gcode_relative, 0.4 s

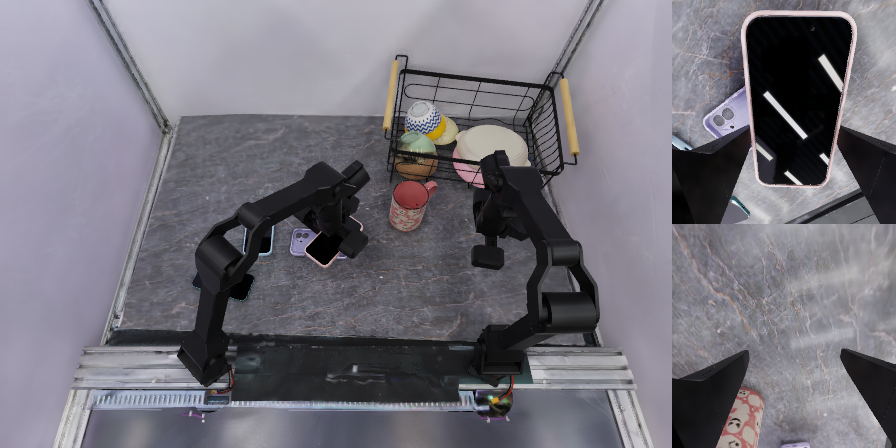R 262 -305 107, 1 -1 -100, -98 18 -1, 86. L 287 41 70, -2 1 -100, -64 -76 1, 73. Camera -165 3 949, 49 2 -87, 1 -100 -2

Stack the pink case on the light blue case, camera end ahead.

T1 G91 G1 X0.0 Y0.0 Z0.0 A0.0 B0.0 C0.0 S86.0
T2 G91 G1 X19.0 Y102.6 Z-4.4 A0.2 B0.4 C23.3 S66.0
